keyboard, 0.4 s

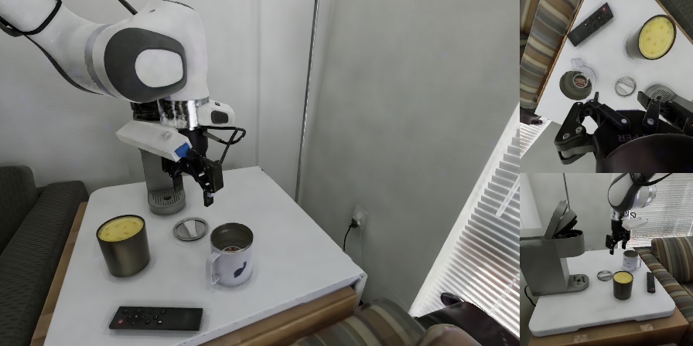R -129 293 448, 0 100 2, -84 -1 53, 86. Camera 442, 2 45 89, 100 -5 0

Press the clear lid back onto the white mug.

> a34 f35 w25 i2 l1 z2
